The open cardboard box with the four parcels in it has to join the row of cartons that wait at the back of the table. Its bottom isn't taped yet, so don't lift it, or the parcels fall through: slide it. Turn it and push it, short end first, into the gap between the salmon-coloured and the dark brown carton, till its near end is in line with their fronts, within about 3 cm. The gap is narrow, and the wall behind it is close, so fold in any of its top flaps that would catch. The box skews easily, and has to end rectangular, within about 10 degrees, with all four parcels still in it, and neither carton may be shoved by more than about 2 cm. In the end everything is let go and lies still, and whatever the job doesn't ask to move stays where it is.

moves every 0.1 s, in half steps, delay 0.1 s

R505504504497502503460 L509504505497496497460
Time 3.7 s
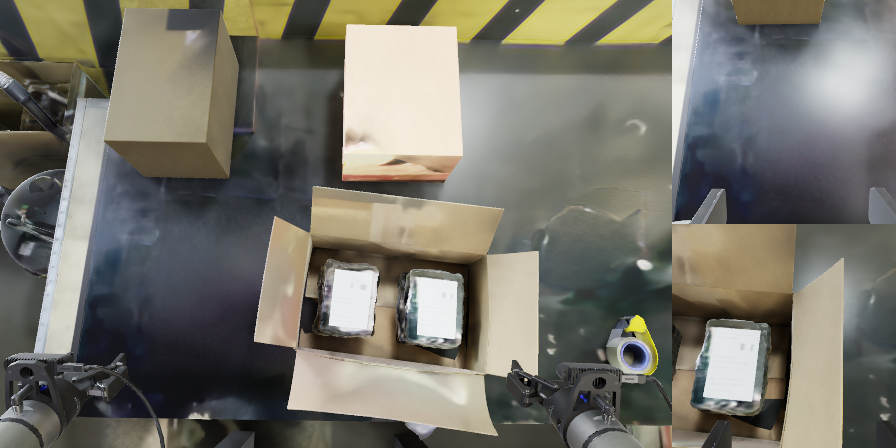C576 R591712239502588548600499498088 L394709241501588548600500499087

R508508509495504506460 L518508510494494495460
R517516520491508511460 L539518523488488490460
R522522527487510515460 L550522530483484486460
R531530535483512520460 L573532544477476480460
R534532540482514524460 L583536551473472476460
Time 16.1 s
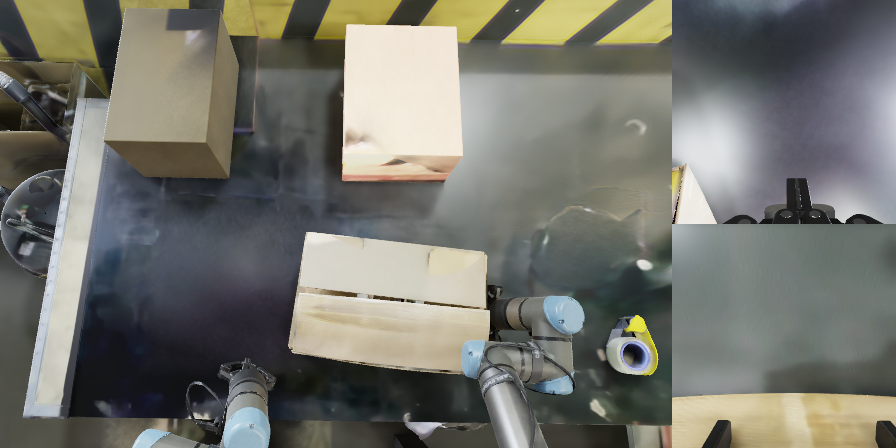C576 R589804265468595503488499401087 L447779236479592533408470524000

R429460494500504500500 L462564507502496510500
R415454495 L461562509503496508500
R410454494500504500500 L461562509503498508500
R406452493502504501500 L461562509503498508500
R406452493 L462564507502496510500
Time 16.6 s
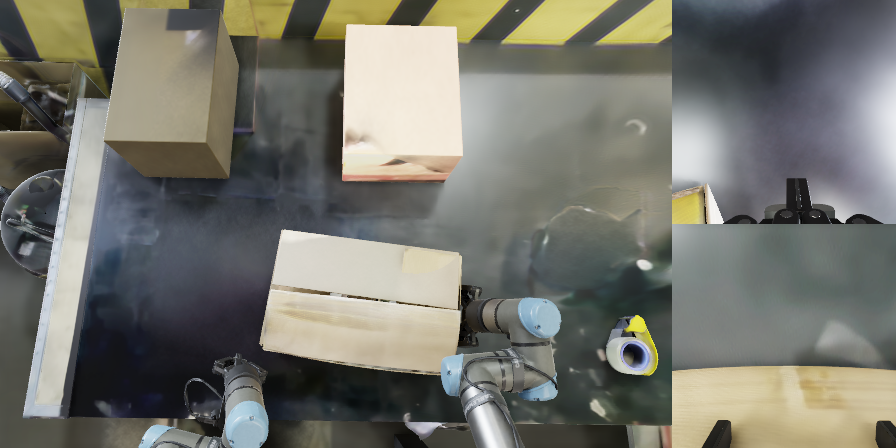C576 R571795264468595504485500401087 L438793238472589535410463521000

R405452494500504500500 L464560506502496510500
R405454494500504500500 L466556505503496508500
R408454497500506500500 L472546505502498507500
R409454498 L476540503
R421460500500504500500 L482528503500500503500
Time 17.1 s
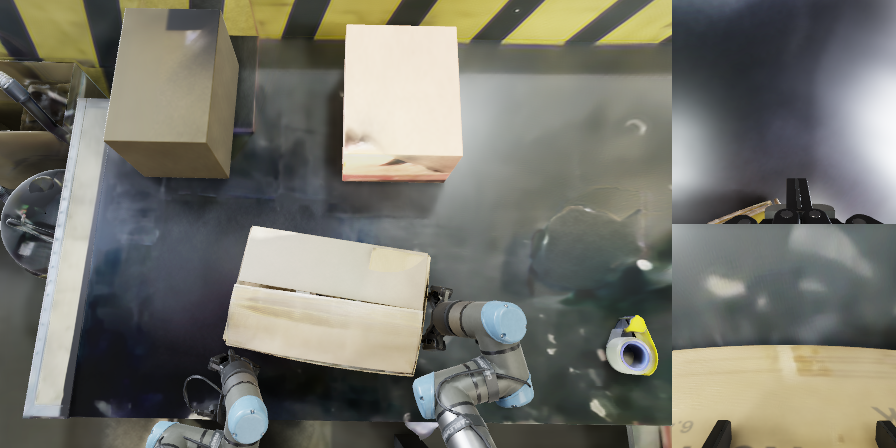C576 R550785262468595505481499402087 L431805240465586537412457518000

R432466499 L486522501500500503500
R463480500 L494512500
R483488501 L496506499
R499496502
hold
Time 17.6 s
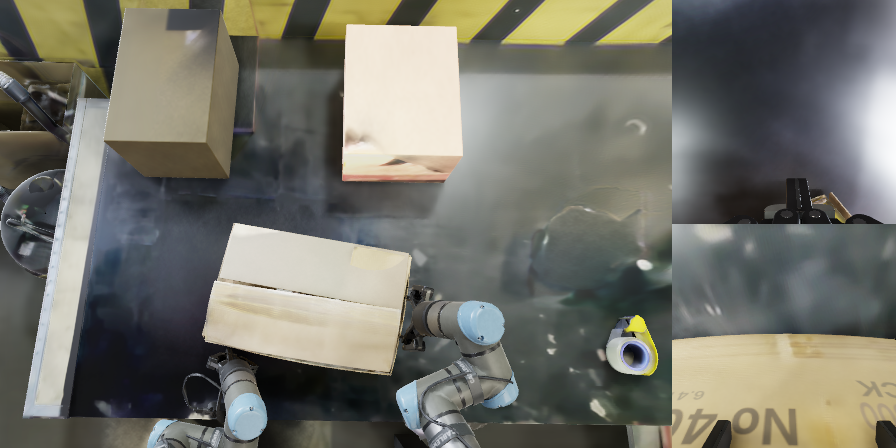C576 R540779262468595506480499402087 L429808240464586537412455518000

hold
hold
R512500505504496501500 L502492507500496494500
R523502507510492501500 L504486517499494489500
R542508518514486502460 L505480528499494492500
R550514525516484500460 L504482530
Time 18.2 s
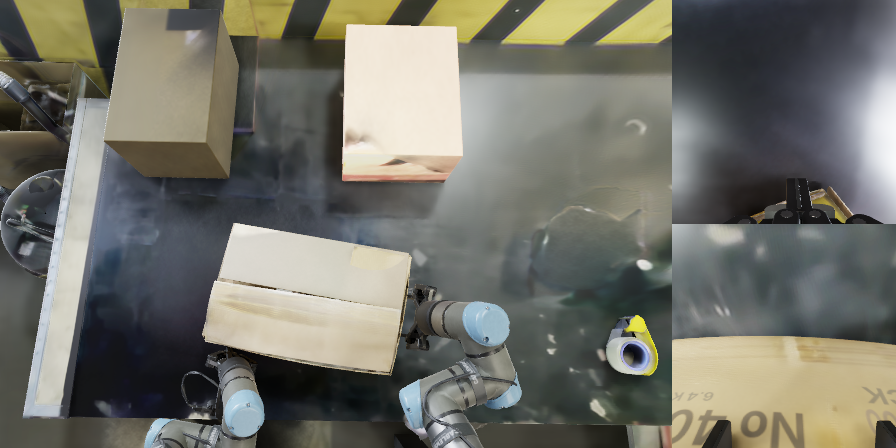C576 R543779263468594509483503401087 L429807242466587535410459516000

R545526546516482500460 L501482530502502510500
R531534559516482500460 L498482527503506515500
R521538571517482502460 L494478537504510520500
R519536569517480502460 L494474547504512520500
R519536567518480500461 L492470564508516525500
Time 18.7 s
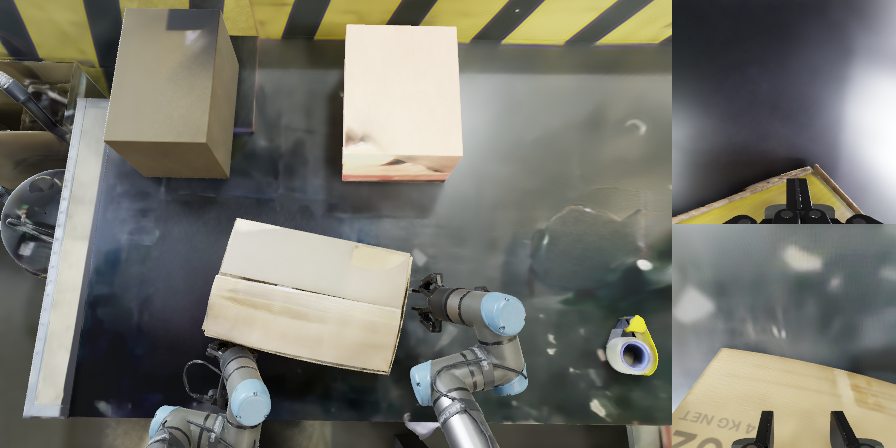C576 R551786277464592517499518402024 L428802250459583539416450519000

R520536565518480500476 L493466573508520528500
R523538562520480501491 L494462587511524533500
R524538561520478501500 L497460595513526537500
R530538557520478501500 L502458605515526537500
R531536556520478501500 L505458605515528534500
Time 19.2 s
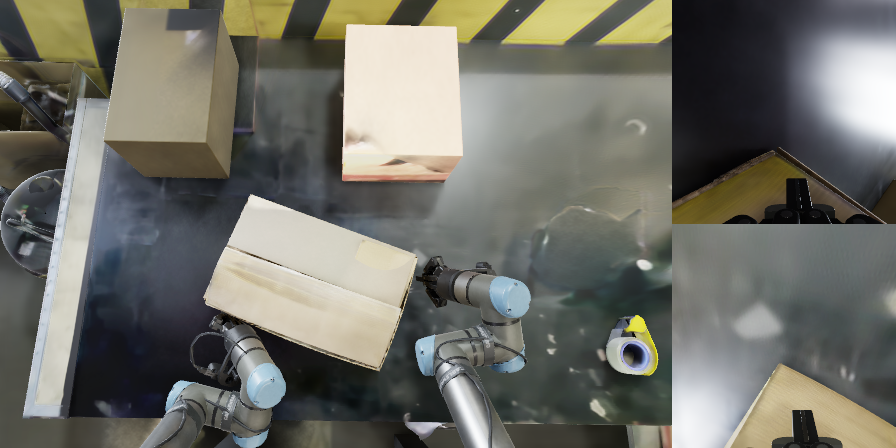C576 R556794291460588525515533407000 L427794270448566554436428527000

R532538554520478501500 L511460607511528520500
R532540554521476500500 L515462605505530510500
R500500500500500500500 L500500500500500500500
R500500500500500500500 L500500500500500500500
R494494492 L492524435497486497500
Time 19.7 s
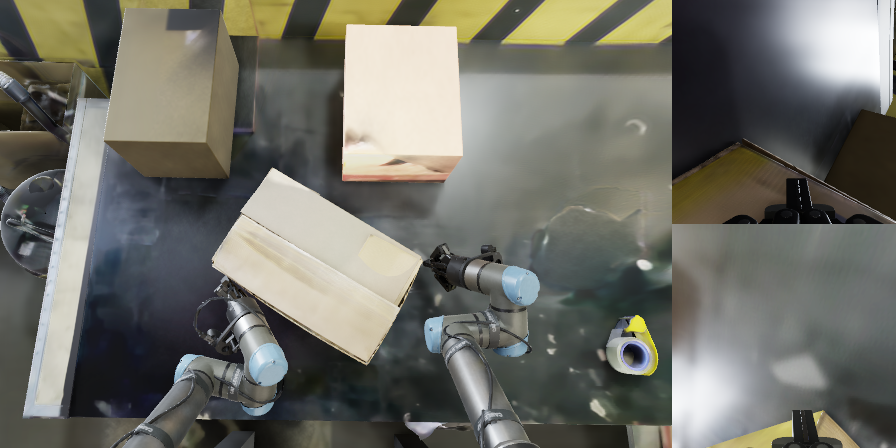C576 R559796297457586529522541411000 L428791279447559561446422530000

R511514515506494500500 L501498496
L500500500
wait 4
R502504504503496500500 L498518511503506503500
R502506510504494501500 L495536522505510504500
R503508515507490501500 L492550528506514505500
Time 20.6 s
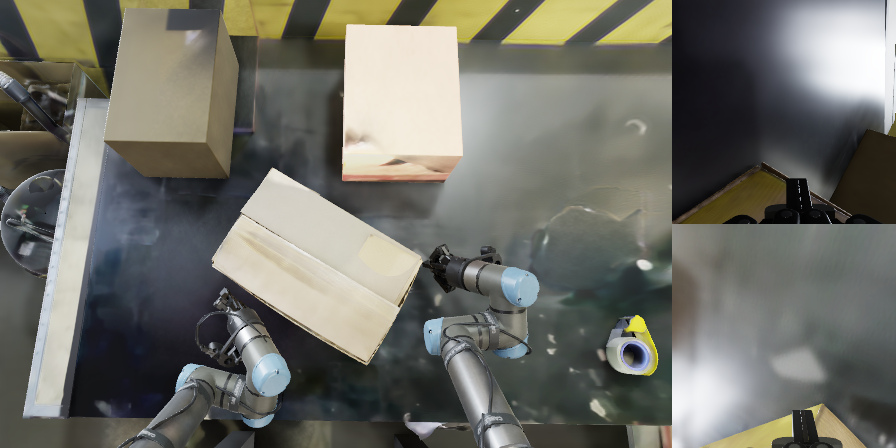C576 R560799299456585530526544414000 L427793280449558563447421530000

R503508518507490501500 L493548526506512505500
R502510523510488501500 L502522525505508504500
R501512527509486502500 L509498523
R491516529511486502500 L513478525
R484518528510486501500 L515476526
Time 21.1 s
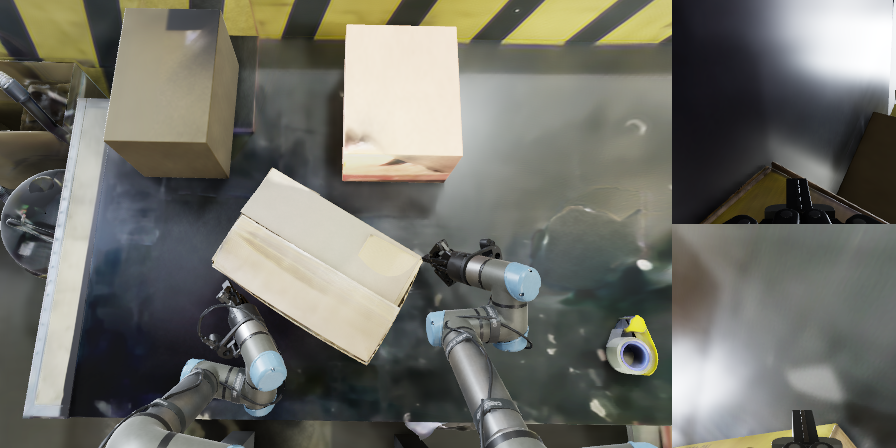C576 R561801305452582531534550420000 L428797285451556567450419531000

R475520520511486502500 L512476526500504500500
R470518516510484501500 L509476526500506500500
R470518511511484502500 L510470538500510500500
R474516512511486502500 L512464547501512498500
R481514510511486502500 L517454563501518498500
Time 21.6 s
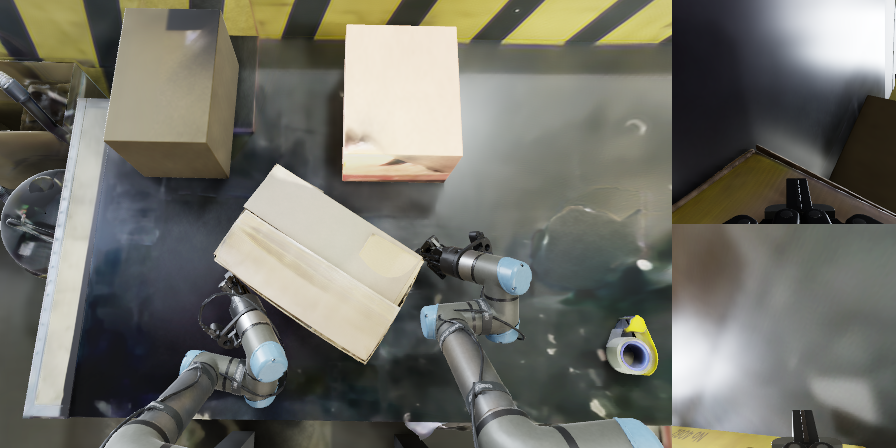C576 R555805308447578533541558430000 L430792293455556569452419534000

R485512508511484502500 L521450568500520500500
R491510508511482502500 L526444580500522500500
R496510505511484502500 L529444583500522500500
R502508504511484502500 L525450575503520500500
R502506501513484500500 L520458562502518501500
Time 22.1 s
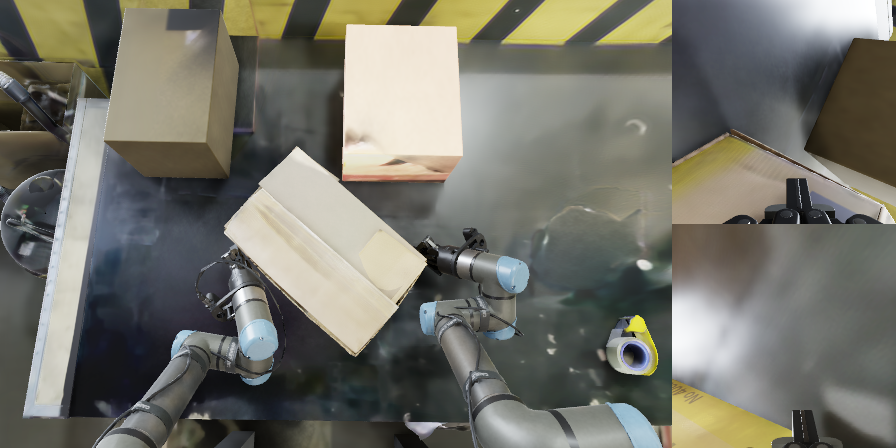C576 R553807310442575533549564441000 L436781310467556576458419542000

R502506501509488502500 L510476535500510500500
L504488517
hold
hold
hold
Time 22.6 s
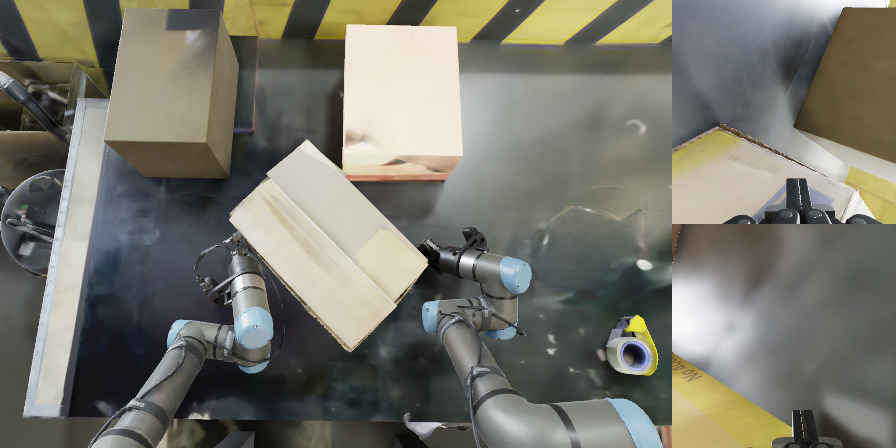C576 R553807310440573533551567446000 L437778314471556577460419544000

hold
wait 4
R496492489 L483494486
R494486479503500503500 L466486468
R485478474 L448472447498500499500
R481476479 L444460439495502496500
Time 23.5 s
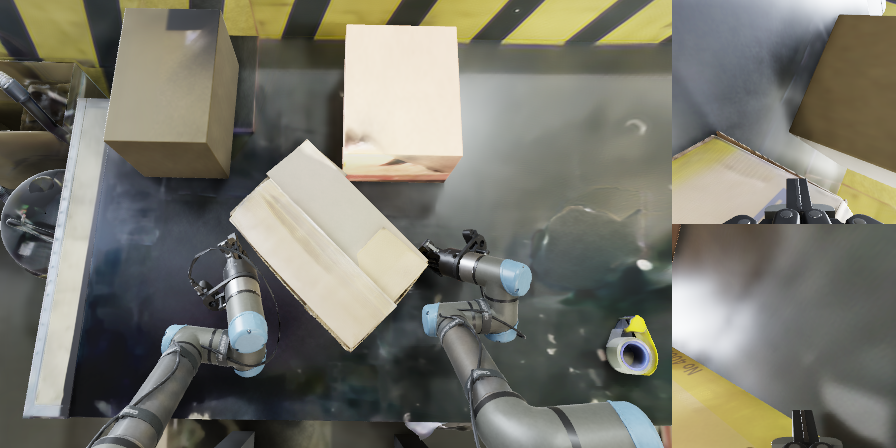C576 R552806307439572534550568447000 L432775309471556577460419543000

R481474479502502501500 L451436434489504488500
R486476477502504501500 L458420435483504483500
R483470467503510503500 L467408437479504479500
R479464460505512504500 L467408437477506480500
R472454447506516505500 L470406437477506480500
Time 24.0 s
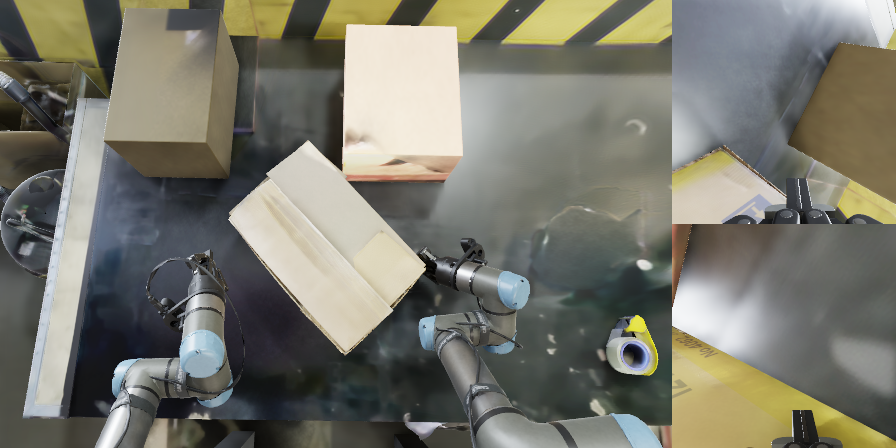C576 R549801302440571537547569446000 L423759296480567571453430553000

R467450440506518505500 L469404439479506479500
R461442426509522505500 L470404440479504479500
R459440419510522506500 L469404439479506479500
R456438417510524506500 L470404440479506479500
R454440418510524506500 L469404439479506479500
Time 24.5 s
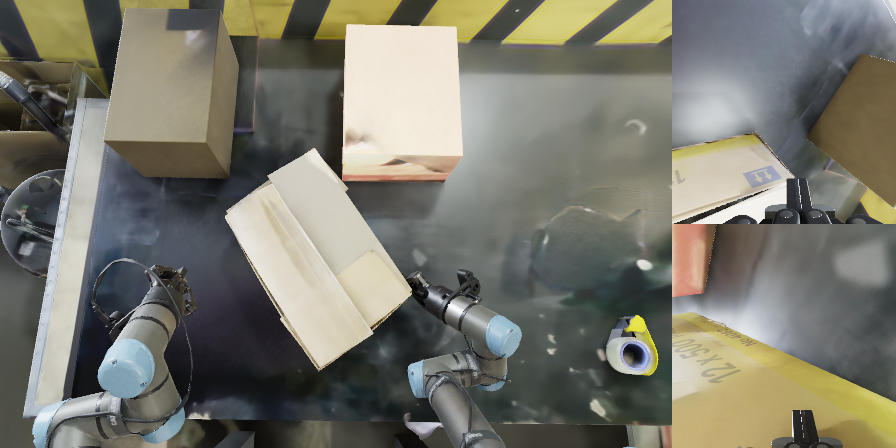C576 R540788285444565552534575443000 L415735281497582557445451567000

R453444425509522505500 L470404440479506479500
R455450432507520504500 L469404439477506480500
R467462453503514503500 L470404440479506479500
R475474465502510501500 L469404439479506479500
R509500492 L473418448483504483500
